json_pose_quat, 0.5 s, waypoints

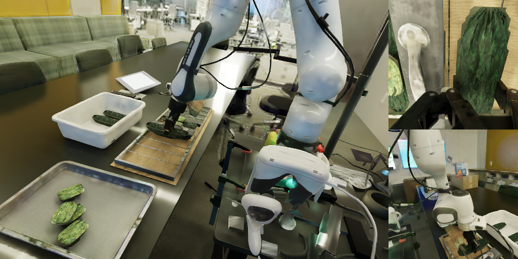R 498 -45 79, 21 3 -98, -12 99 0, 45. Camera 123 716 586, 28 -82 -50, -92 -38 12
{"arm": {"position": [0.498, -0.045, 0.079], "rotation": [0.109, -0.062, 0.992, 0.008], "gripper": 0.045}}

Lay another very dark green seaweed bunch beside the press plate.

{"arm": {"position": [0.500, -0.046, 0.050], "rotation": [0.115, -0.062, 0.991, 0.006], "gripper": 0.005}}
